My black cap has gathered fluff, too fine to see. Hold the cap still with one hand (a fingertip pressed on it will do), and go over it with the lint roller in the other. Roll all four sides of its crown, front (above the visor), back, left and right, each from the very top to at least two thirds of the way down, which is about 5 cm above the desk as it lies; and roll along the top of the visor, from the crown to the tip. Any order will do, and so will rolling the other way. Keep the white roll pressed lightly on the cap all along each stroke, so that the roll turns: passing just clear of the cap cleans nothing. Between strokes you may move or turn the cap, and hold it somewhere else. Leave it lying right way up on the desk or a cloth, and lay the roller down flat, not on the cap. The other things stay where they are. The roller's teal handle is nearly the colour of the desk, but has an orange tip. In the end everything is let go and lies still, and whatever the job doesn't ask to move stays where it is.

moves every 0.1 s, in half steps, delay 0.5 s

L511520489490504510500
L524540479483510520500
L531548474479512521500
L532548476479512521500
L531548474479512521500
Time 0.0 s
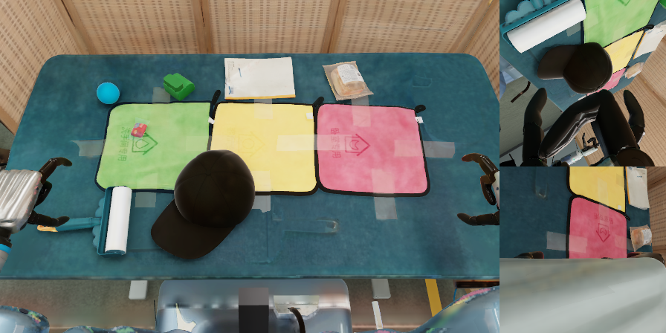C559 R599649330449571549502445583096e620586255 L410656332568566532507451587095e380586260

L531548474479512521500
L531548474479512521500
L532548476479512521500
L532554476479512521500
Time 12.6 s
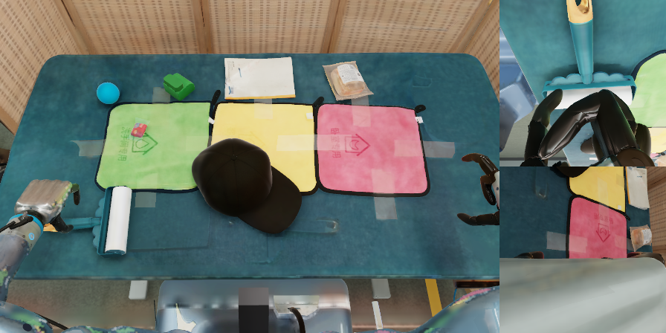C559 R599649330449571549502445583096e620586255 L398689334541591500501500600048e384585278

L492510503
L490510502499498499500
L490510502500496500500
L493510501
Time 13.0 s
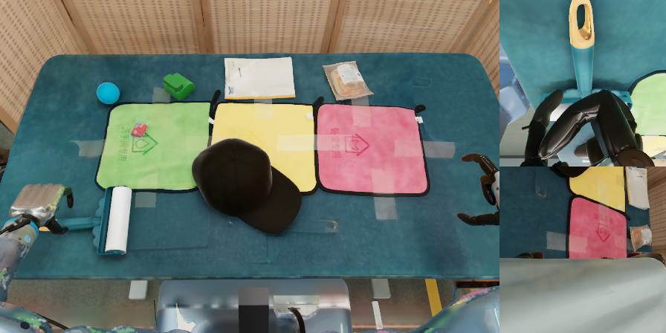C559 R599649330449571549502445583096e620586255 L395692334542591501497500600048e384588277

L494508503
L497502503
hold
hold
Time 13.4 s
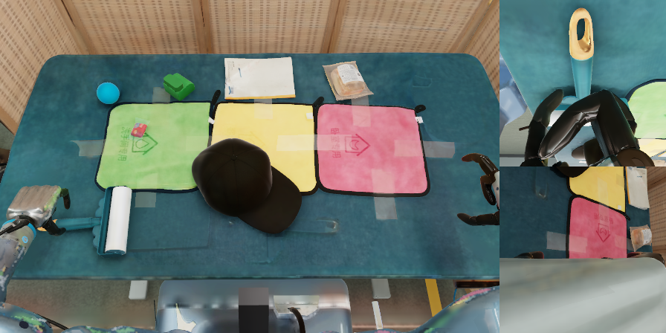C559 R599649330449571549502445583096e620586255 L392694334543590503495500600048e384590277

hold
hold
hold
hold
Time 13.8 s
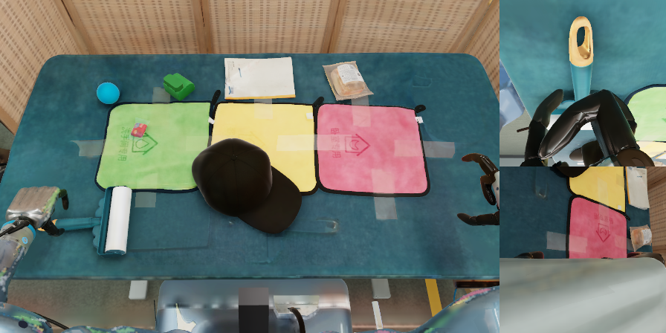C559 R599649330449571549502445583096e620586256 L391695335542591503494499600048e384592277

R476502510490496504500 L500524500
R453506519480490506500 L500546500
R444506523477488506500 L501542499
R446506523477490506500 L501530499
R445506522476488507500 L499516499
R446506523476488507500 L500506497
R446506523477488506500 L499500499499498499495
R445506525477488506500 L499500499499498499495
R444504526477490509500 L500500500500500500495
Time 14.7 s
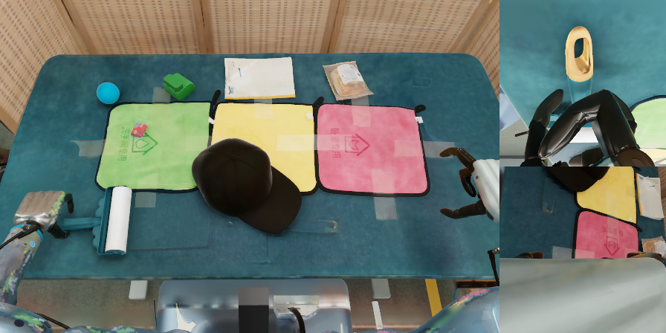C559 R588650335442574534499457591096e619578262 L391702335542591503494499600048e385597277

R442504525477490509500 L500500503500500500495
R442504525477488506500 L499500501500500500495
R442504525477488506500 L500500500500500500495
R442504525479488507500 L501500501500500500495
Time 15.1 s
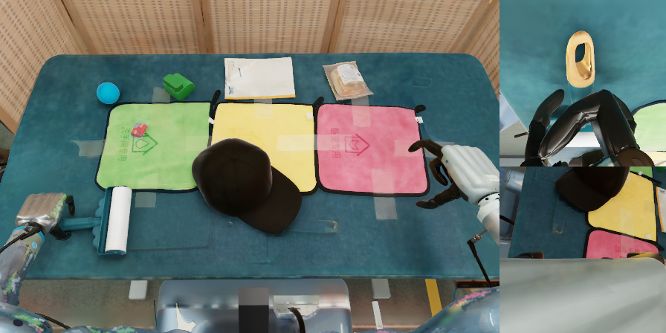C559 R577652339436575516493474596096e617570270 L391703334543590503493500600044e385599277

R444504523477488509500 L501500501500500500495
R445504525477488506500 L501500501500500500495
R444504526479488504500 L501500501500500500495
R442504525479488507500 L501500501500500500495
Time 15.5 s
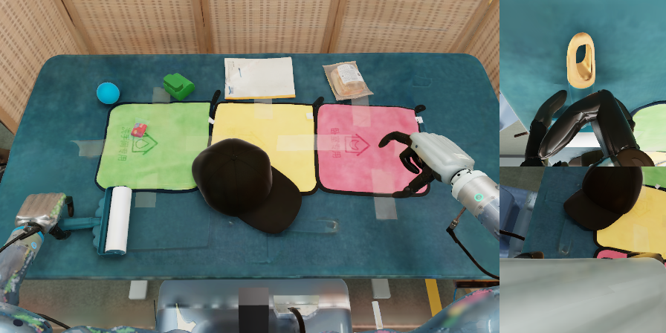C559 R565653344431572498486490599096e612564278 L391703335543590503493500600036e385599277

R442506525479488507500 L501500501500500500495
R449506517482486504500 L501470501500502500495
R455506515484488504500 L501440501500502500495
R462508513486490503500 L496422504501500501495
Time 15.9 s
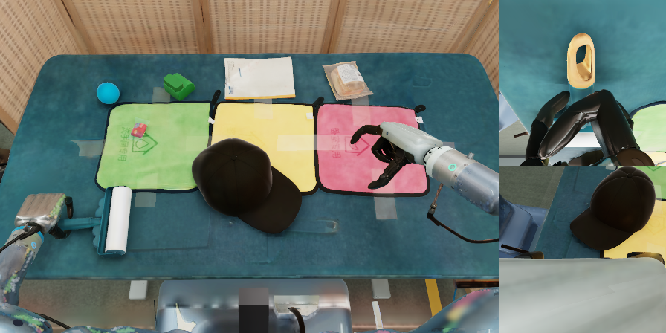C559 R553654349428566481479505598096e608560285 L391703334543590503493500600028e385598277

R476506507493492499500 L497452506503498500495
R476506507493490499500 L509458517504506504508
R468504513487492504500 L521448524503514508500
R465510513490486499500 L524436532504516510500
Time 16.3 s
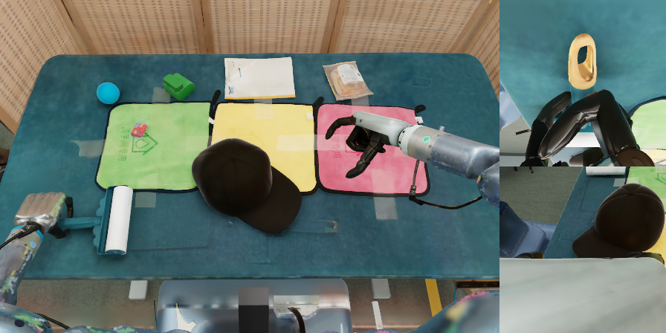C559 R544655353425559468473516595096e604561291 L392700334543590502494501600026e385595277

R461510512489486500500 L527442535503518511500
R458508512487486502500 L533446538503520511500
R459508510487486502500 L534450539503520511500
R456514510489488503500 L534450539503520511500
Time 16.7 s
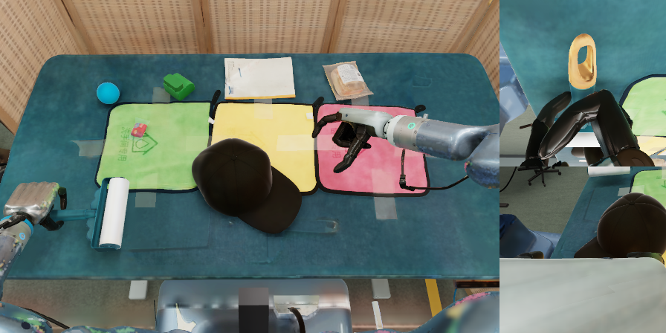C559 R537656356424551460468525591096e599562297 L394687336540592501499500600026e384584278

R452520509487488504500 L536448541504522513500
R453522507484488504500 L534450539504522513500
R456522505487488502500 L536450538503520511500
R459524502490490502500 L537448539503520511500
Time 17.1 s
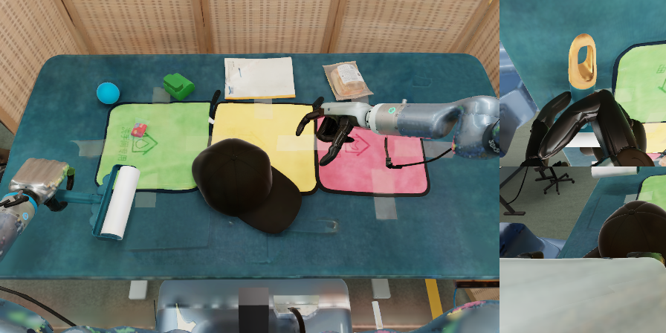C559 R529657359426545450462533586096e587562306 L400677343532595497513499599026e386574282

R463522503490492502500 L536450538504520513500
R472518503492494503500 L546460534506520514500
R475516500493494501500 L557468531506518511500
R477516500493494501500 L563470531509518508500
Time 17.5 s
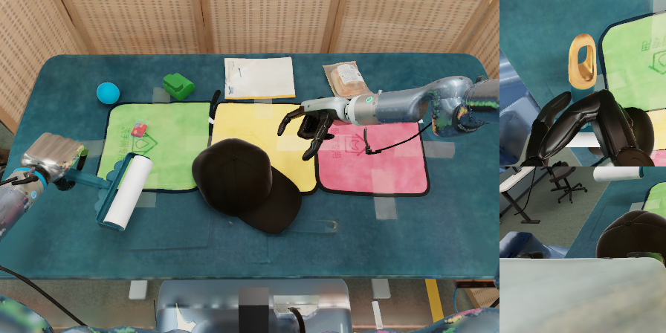C559 R521660362427537443457539581096e577566313 L407668350524597495527499596026e389567285

R477514503493494501500 L561474529510516510500
R479514502493496501500 L567480526509514508500
R479514499494494500500 L572484523510514507500
R489510497 L544488515507508504500
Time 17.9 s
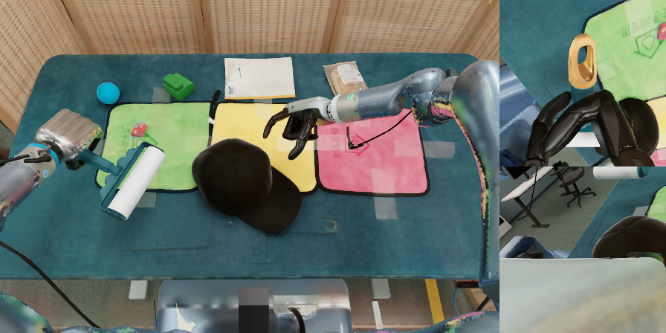C559 R514663363429532438453544577096e570573317 L415660356513599494540500591026e393560289

R496506496 L544490515506508503500
L554484522509512508500
L572482523509516508500
L544488515507508504500
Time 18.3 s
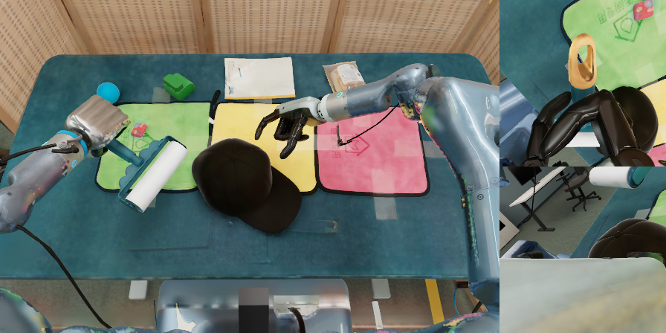C559 R510665365430527434450547573096e565580319 L430655362504600500552498585026e398560295

L543488514507508504500
L554486519509512508500
L572482523509516508500
L543488517507508504500
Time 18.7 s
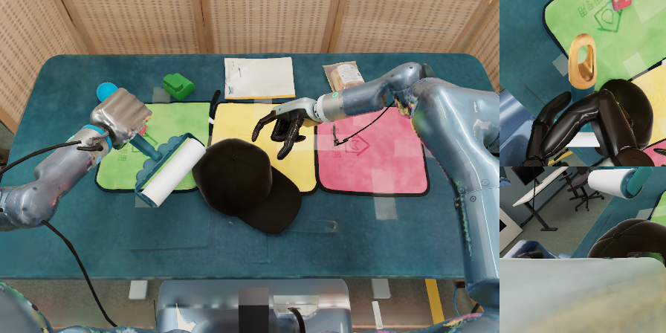C559 R509666365431527433449547572096e564581319 L439653365499600504558497581026e402562300

L540488517507508504500
L545488519507510507500
L552486518507510507500
L538488515506508506500
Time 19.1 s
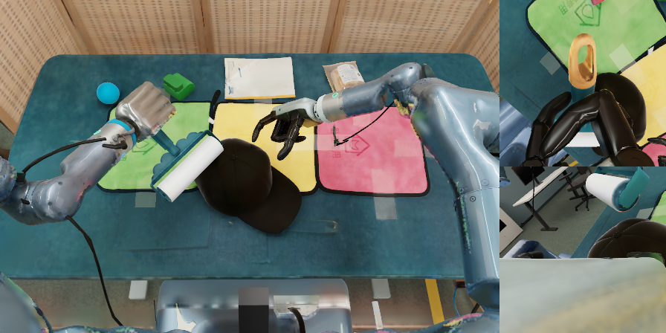C559 R509666364431527433449547572096e564582319 L449651368494599509565497576025e407563305

L531490514506506503500
L526492511506506503500
L523492508504504501500
L517492508504504501500
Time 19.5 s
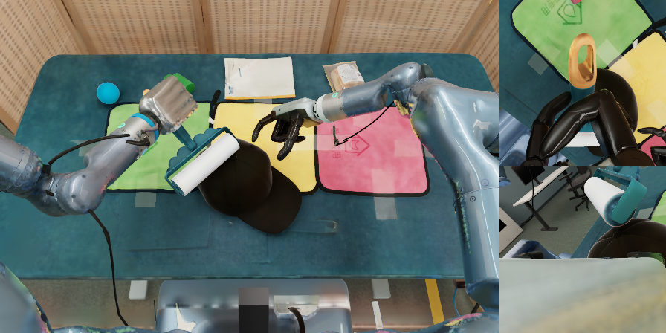C559 R509666364431527433449547572096e564582319 L459649371491599514571497571025e413563309

L514492508
L514492508501502501500
L516494507503502503500
L514494506
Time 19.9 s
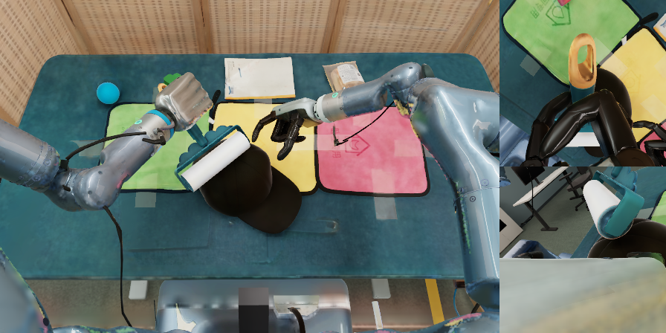C559 R509666364431527433449547572096e564582319 L465648373488598518574497567025e417564312

L511494506503502500500
L504494507
L501496504
hold
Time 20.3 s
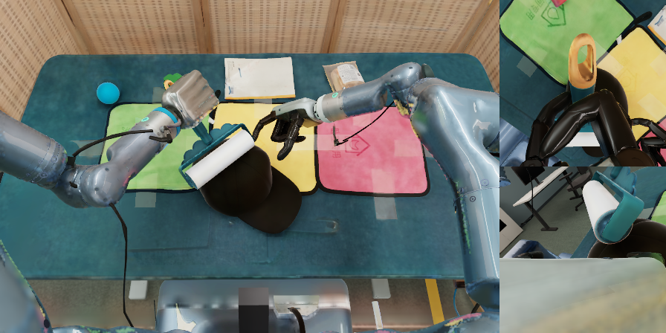C559 R509666364431527433449547572096e564582319 L468647374487597519575497566025e419564313

hold
hold
hold
hold
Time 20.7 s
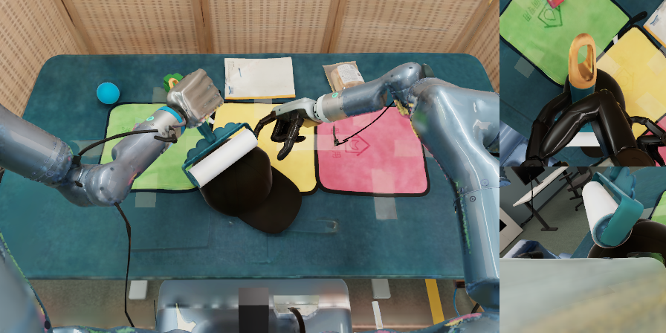C559 R509666364431527433449547572096e564582319 L469647375487597520576497565025e420564313

hold
R500512497 L500500500
R497526494 L500504500499500499500
R497530494 L500506497
R496522499 L500506497496500499500
R499516501 L500516497
R499514501 L497522500
R497512500 L499528499
R499510499 L497528500
